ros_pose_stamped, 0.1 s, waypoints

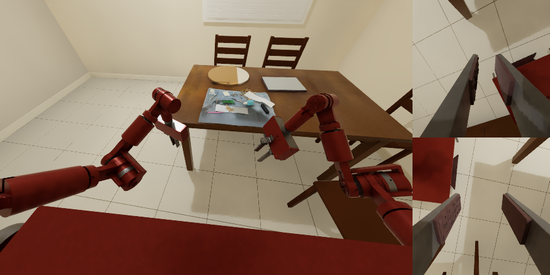R 503 -204 79, 1 31 -95, 99 14 5, 48. L 554 204 45, 8 -1 -100, -45 -89 -3, 19. Base. Head 6 49. Camera 111 5 616, 66 6 -75, 9 -100 0
right_pose: {position: {x: 0.5029, y: -0.2044, z: 0.0792}, orientation: {x: -0.647, y: -0.747, z: -0.119, w: 0.100}}
right_gripper: {position: 0.0485}
left_pose: {position: {x: 0.5540, y: 0.2043, z: 0.0449}, orientation: {x: -0.972, y: 0.232, z: -0.039, w: 0.005}}
left_gripper: {position: 0.0189}
base: {forward: 0.0000, left: 0.0000, turn_left: 0.000}
head: {pan: 0.099, tilt: 0.849}

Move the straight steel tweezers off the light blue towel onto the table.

right_pose: {position: {x: 0.4934, y: -0.1879, z: 0.0895}, orientation: {x: -0.599, y: -0.790, z: -0.086, w: 0.103}}
right_gripper: {position: 0.0488}
left_pose: {position: {x: 0.5522, y: 0.1888, z: 0.0578}, orientation: {x: -0.968, y: 0.250, z: -0.008, w: 0.002}}
base: {forward: 0.0000, left: 0.0000, turn_left: 0.001}
